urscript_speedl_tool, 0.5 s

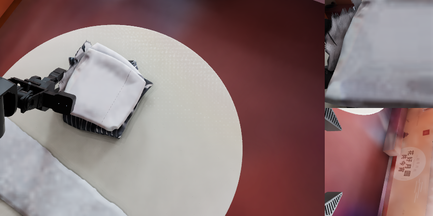R 444 781 138, 6 60 80, 100 1 -8, 108. L -300 921 449, 16 78 60, -29 62 -73, 40. Camera 957, 0 93 37, 100 0 0

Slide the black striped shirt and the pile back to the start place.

speedl(in_tool([0.000, 0.000, 0.000, 0.00, 0.00, 0.00]), a=5) # right
rq_move(0) # right
speedl(in_tool([0.120, 0.000, -0.008, 0.00, -0.01, 0.00]), a=5) # left
rq_move(161) # left
